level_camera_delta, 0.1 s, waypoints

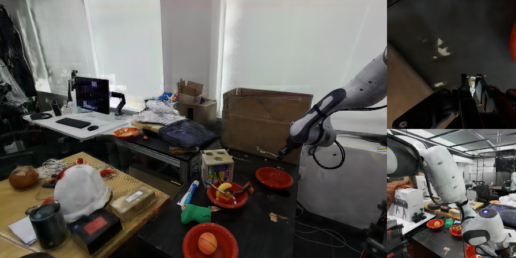R 491 513 925, -20 91 36, -83 3 -56, 15. Camera 604, 0 35 94, 100 -1 0

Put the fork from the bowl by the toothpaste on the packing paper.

R506537501501517505485
